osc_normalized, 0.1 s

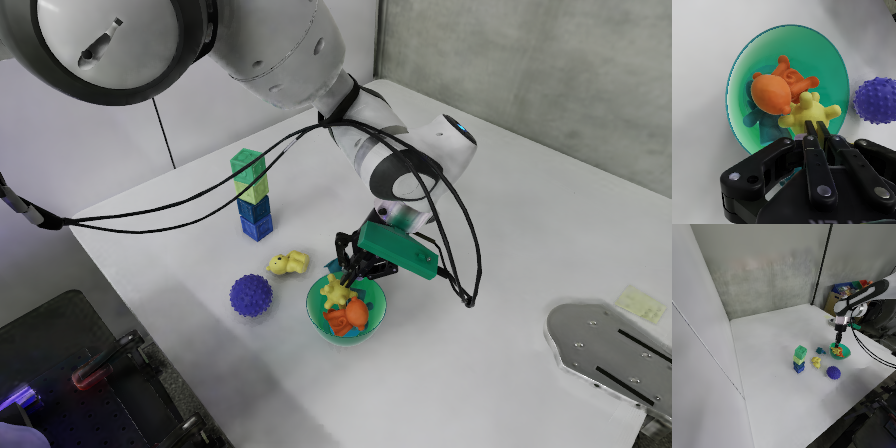R 562 -61 110, -38 26 -89, -51 75 43, 8. Camera 188 -384 722, 53 50 -69, 70 -72 1

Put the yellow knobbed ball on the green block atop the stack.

[0.003, 0.026, 0.138, -0.035, -0.018, -0.039, 1.00]
